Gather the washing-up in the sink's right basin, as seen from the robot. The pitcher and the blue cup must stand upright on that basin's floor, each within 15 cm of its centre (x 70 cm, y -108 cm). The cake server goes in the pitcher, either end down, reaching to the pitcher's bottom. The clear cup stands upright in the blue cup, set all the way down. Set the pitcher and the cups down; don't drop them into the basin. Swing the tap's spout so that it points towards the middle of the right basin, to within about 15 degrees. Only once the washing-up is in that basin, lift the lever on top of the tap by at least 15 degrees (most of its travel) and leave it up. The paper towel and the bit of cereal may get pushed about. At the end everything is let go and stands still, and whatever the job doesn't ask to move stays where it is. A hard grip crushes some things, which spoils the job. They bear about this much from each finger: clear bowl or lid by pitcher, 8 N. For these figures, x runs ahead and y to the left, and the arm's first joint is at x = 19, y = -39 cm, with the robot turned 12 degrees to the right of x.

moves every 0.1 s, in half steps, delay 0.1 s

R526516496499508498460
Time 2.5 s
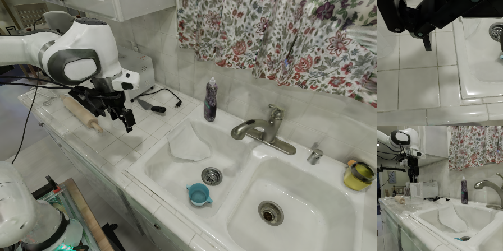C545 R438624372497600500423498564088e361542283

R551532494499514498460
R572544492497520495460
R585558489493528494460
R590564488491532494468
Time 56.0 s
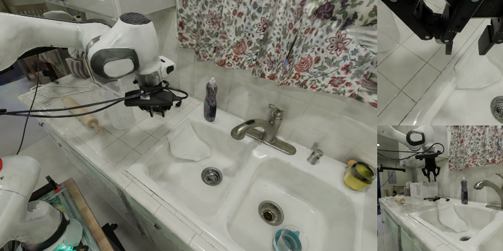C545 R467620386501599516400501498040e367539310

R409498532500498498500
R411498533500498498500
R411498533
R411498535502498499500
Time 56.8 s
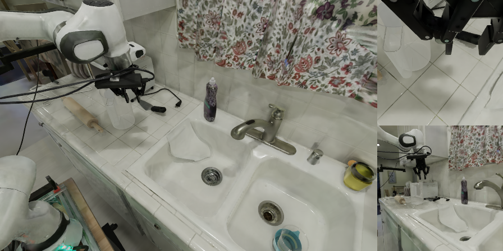C545 R442615401500599517400501493040e355542306

R416502536
R416500538500498498500
R420498539
R419496541502498500500
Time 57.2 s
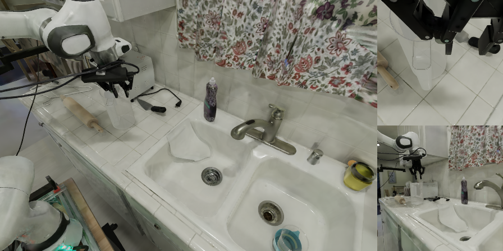C545 R429614408500599516400502491040e352543305

R419496543
R421496544502498500500
R420498546
R420500546502498500500
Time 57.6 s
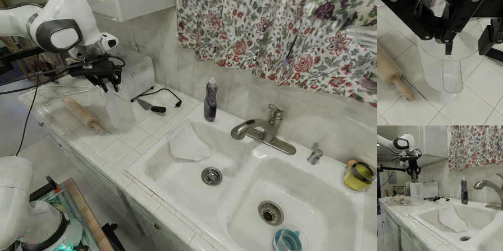C545 R418613414500599517401502489040e350543303

R425502543
R446504532501498502500
R456510526
R465514524
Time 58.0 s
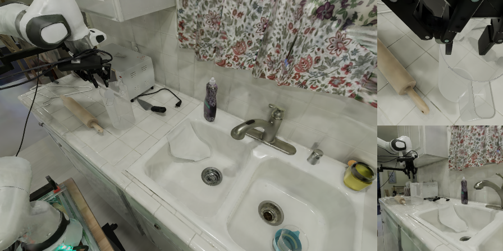C545 R405611421501599517401503487040e349544303

R467518525
R471518524
R476518523501500502500
R480516522
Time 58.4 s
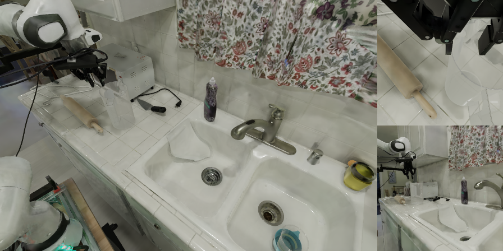C545 R400612423501599516401503487040e349544304

R484514521
R486514521
R486514521
R489514520504500501500
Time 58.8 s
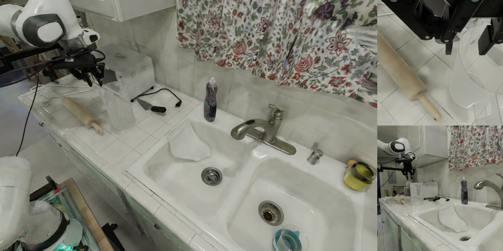C545 R398613424500599516401502486040e349544304

R494514517
R498514514
R501512513
R503512513
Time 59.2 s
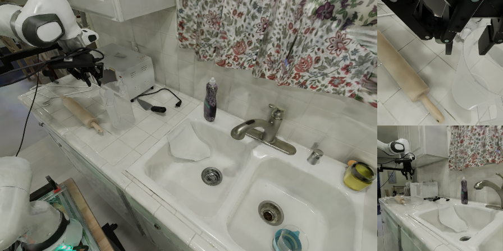C545 R396613425500599515401502486040e349544304

R503512513
R503512513
R501512511
R503510505
R504508501
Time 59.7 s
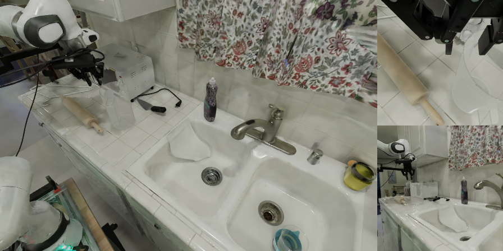C545 R396614427499599517401502486040e350543305

R505506497
R503504497
R503502497
R503500497
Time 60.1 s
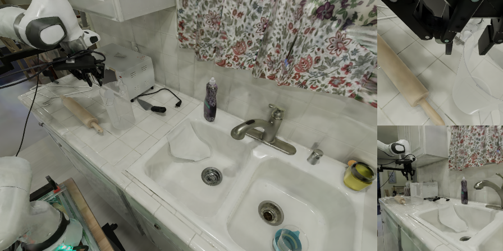C545 R396615427499598517401501486040e350543305

R503500497
R503498497
R503498497
hold
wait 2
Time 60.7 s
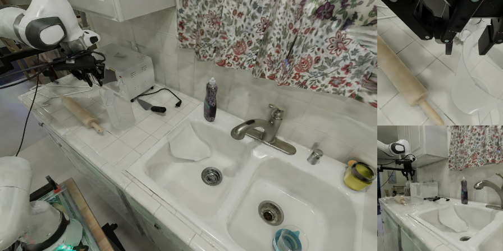C545 R396615427500598518401502487040e350544305

hold
hold
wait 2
R500526500
R502552500
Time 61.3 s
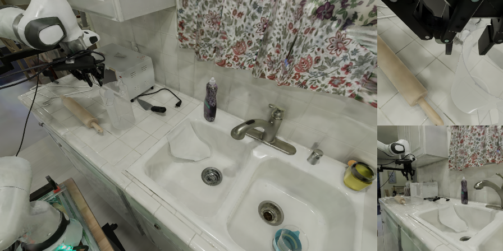C545 R396615427500598518401502487040e349544305

R501564502
R501564504
R500556508
R499550510
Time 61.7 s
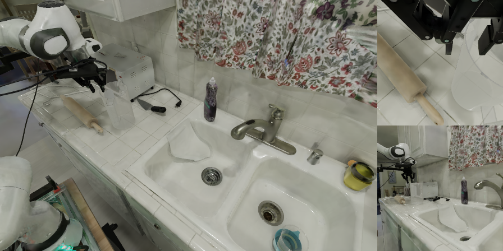C545 R397622426501599517401503487040e349544305

R499534510501496504460
R498520510501496504460
R498508510501498504463
R496504509501498502473
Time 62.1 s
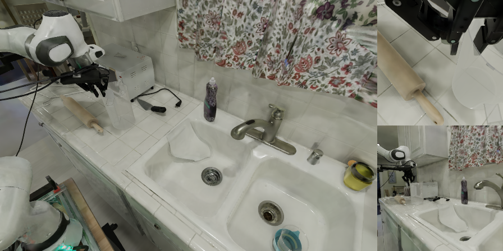C545 R397628426500599517401503487023e350543306

R496502509501498502482
R496502509501498502492
R496502509
R496502507
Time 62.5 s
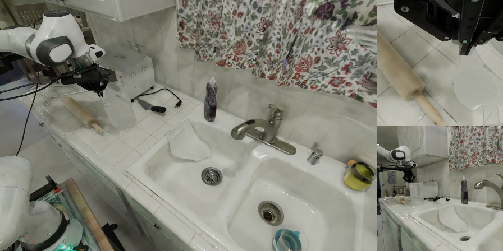C545 R397628427500599517401503487004e350543306

R494502507
R494502507
R494502507
R495502505
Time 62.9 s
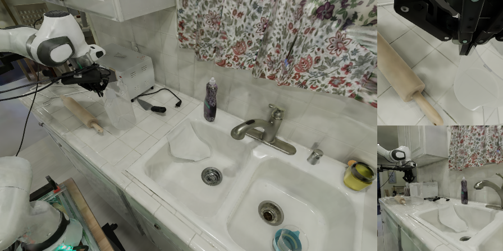C545 R397628427500598518401502487004e351543307

R495502503
R514474487
R534444472
R547442462
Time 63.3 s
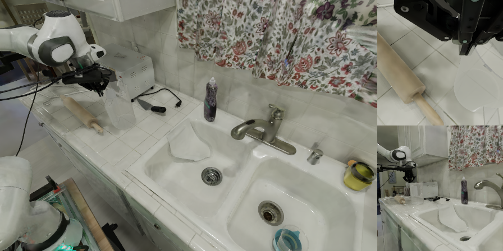C545 R397628428499598518401502486004e352543307

R551446455
R545458454
R534466455495502495496
R525470459495502495496
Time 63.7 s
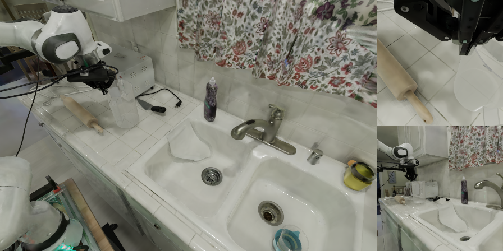C545 R404624425497598519401499486004e354542306

R521472460496502493496
R521472458496502493496
R521472458496502493496
R524474456496502493496
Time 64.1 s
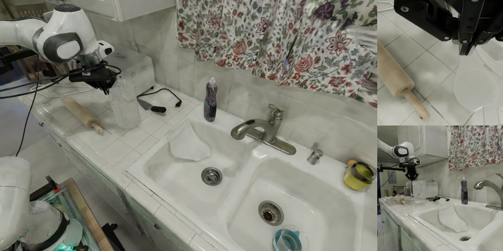C545 R407623424496598519401499486004e354542305

R522476456496502493496
R517478459494502492496
R512480462494500492496
R509480463494500492496
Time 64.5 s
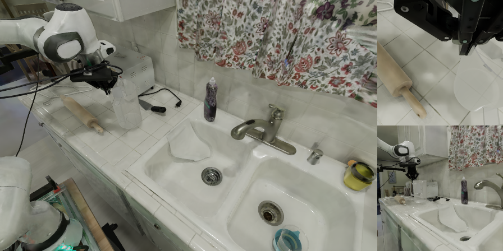C545 R409622423496598520401499487004e354542305

R509480465494502492496
R509480465496502493496
R511480466496502493496
R510482469496502493496
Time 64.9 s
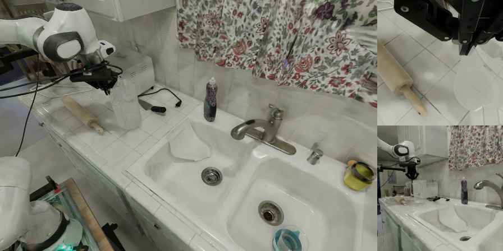C545 R409621421496598519401499486004e353542305

R508488477498500493496
R503494488
R501500494
hold
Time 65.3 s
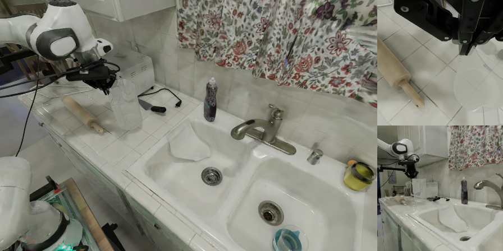C545 R410619418500598518401502487004e350543303

R501504502
R501502504
R500502506
R500500506
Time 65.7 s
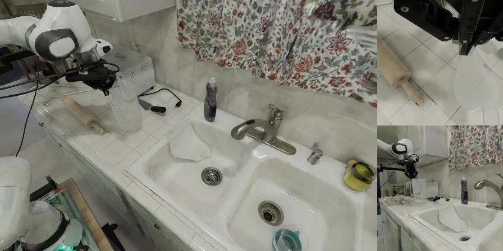C545 R410619417500598517401502487004e349544302

R500502506
R500500506
R500500506
R500498506
R500496506
R500496506
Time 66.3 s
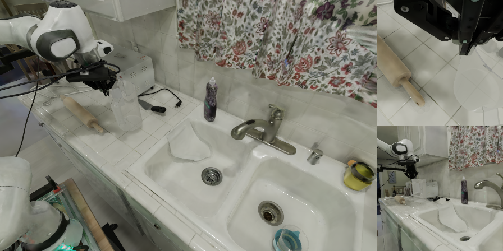C545 R410620417499599517401501487004e350543303

R500496506
R500496506
R501498504
hold
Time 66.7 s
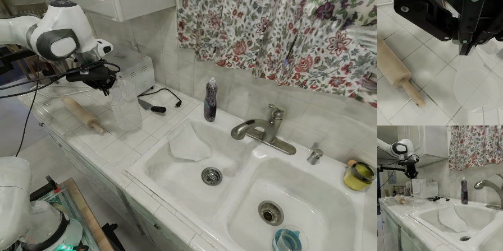C545 R410619418499598517401501486004e350543303

hold
R525498484
R550494465500502500496
R566492453
R575496441
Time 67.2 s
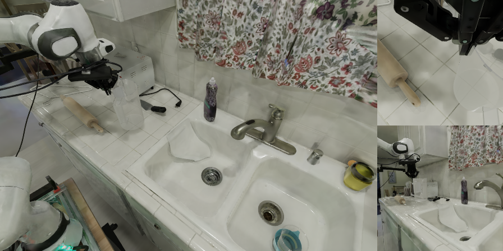C545 R412619417500598518401502487004e351543303

R575500433498502501496
R569502431
R568502429
R568502429
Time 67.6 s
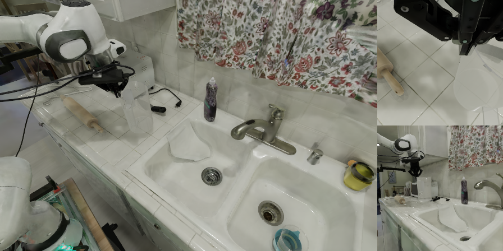C545 R426617409500598519401502488004e353542302

R565500430
R568500429496502501496
R568502429
R565502430
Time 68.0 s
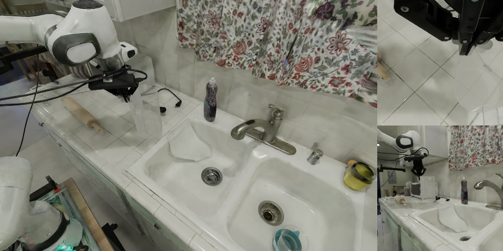C545 R437616402501598519401503489004e355542301

R565502432
R565502432
R564500434
R566498434497500503496
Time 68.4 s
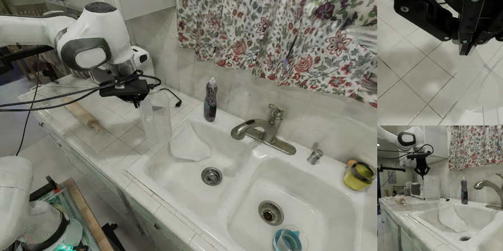C545 R450616392502598518401504490004e358541302

R568496437
R566494443
R568492443499500504496
R570492444
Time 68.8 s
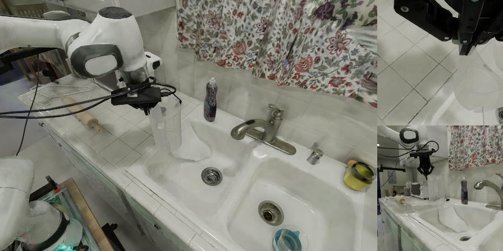C545 R460617384502598518401504490004e361540302

R570492446
R570492446499500504496
R572492446
R569492448
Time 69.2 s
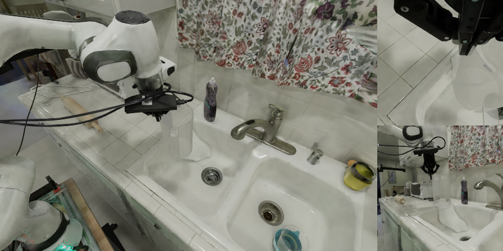C545 R472617375502598518400504491004e367539303

R571492448
R571494448499500504496
R569492449
R571494450
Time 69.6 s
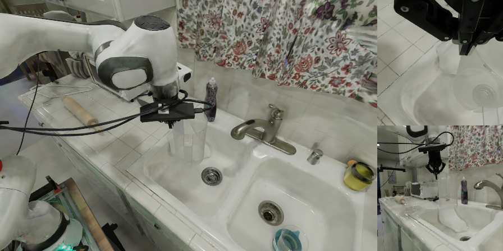C545 R484617367503598517400504492004e374538304

R573494449
R571494450
R573494450
R573494450500498506496
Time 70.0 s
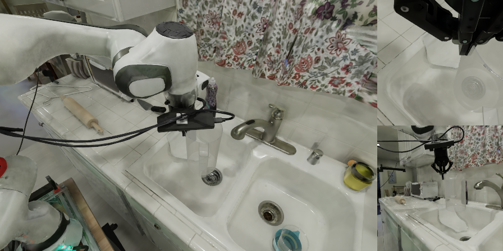C545 R495618359503599517400504493004e382538305

R572494452500500506496
R572494452500500506496
R574496453
R574496455
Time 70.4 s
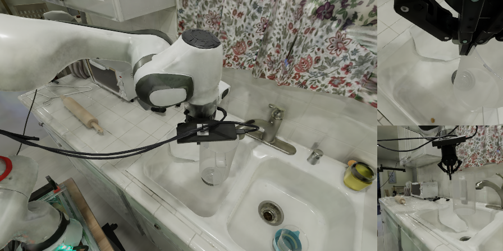C545 R509619350503599517400504494004e392539306

R575498455
R577498456
R575498457
R577498458
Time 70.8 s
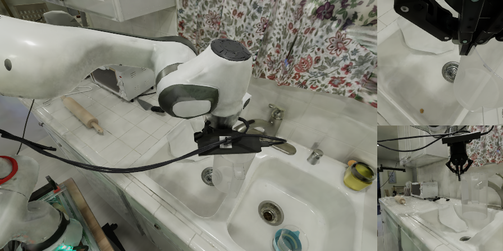C545 R519621343503599516400504494004e401541307

R579498458
R578496460
R580498461
R580500461
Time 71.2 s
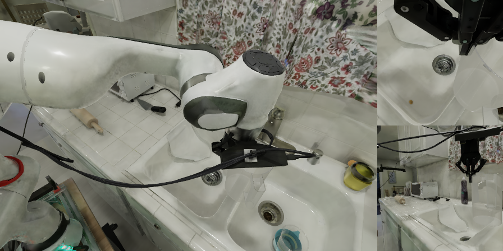C545 R531623336502599516400503494004e411544307

R580502463
R575518466503498503496
R570532470
R560540474505500503496
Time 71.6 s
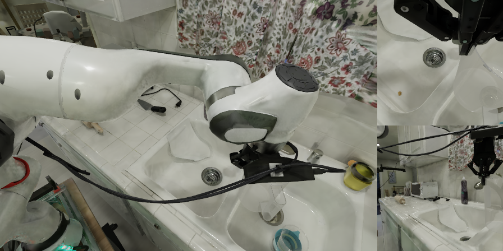C545 R545627329502599515400503495004e424551307

R550552482505500503496
R542562488506498501496
R537564493506498500496
R532568496506498500496
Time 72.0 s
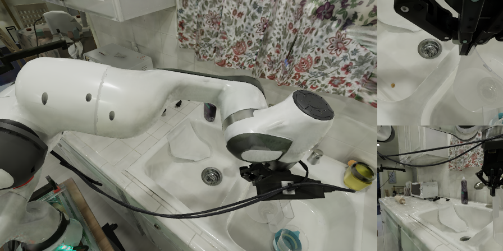C545 R551638325500599514400501495004e432557307

R527570499507500498496
R523570500509500498496
R518572501509500498496
R512576501509500498496
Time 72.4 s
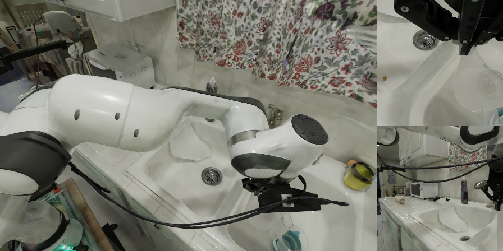C545 R555652324500599513400500494004e437562307

R507574504509500498496
R500572506509502498496
R498562508511502499496
R496550509511502499496
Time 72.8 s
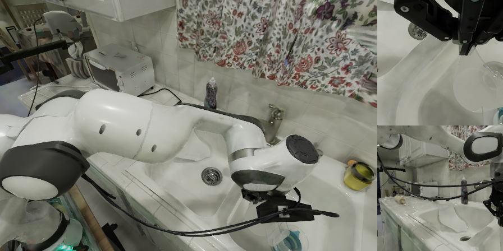C545 R557666322500599512400500494004e442566308

R495538511511502497496
R497526514511502497496
R494510515513502497496
R494504515513502499496
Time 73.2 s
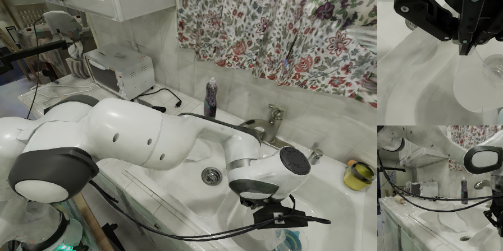C545 R557674322500599512400500494004e444569308

R494502515513502499496
R494502515511502499496
R496504515511502497496
R494506515511502497496
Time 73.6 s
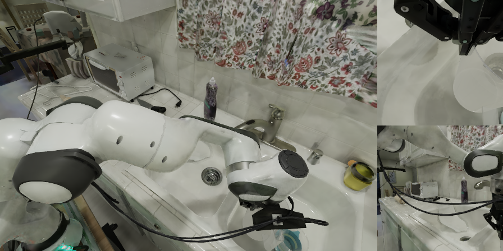C545 R557677322500599512400500494004e444570308

R494508515511502499496
R493502513513502499496
R493500513513502499496
R492500515513502499496
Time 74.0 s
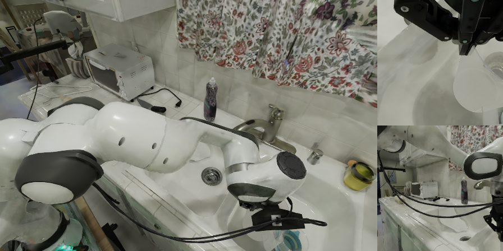C545 R557678322500599512400501494004e445571308

R492500515511502499496
R492500515511502499496
R492500515511502499496
R491498512510502501496
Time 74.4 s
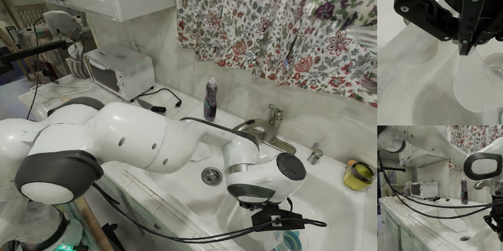C545 R557679323501599513400501494004e445571308

R492496508508500500496
R490496506
R491494504
R492494506
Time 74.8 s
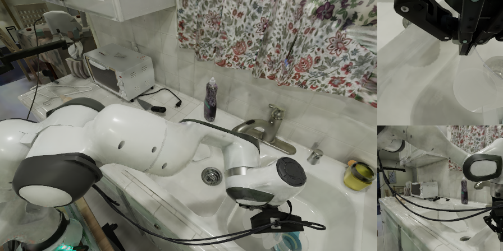C545 R557679323501599517400502495004e445570307

R495494505
R498494501
R499496496
R501496494
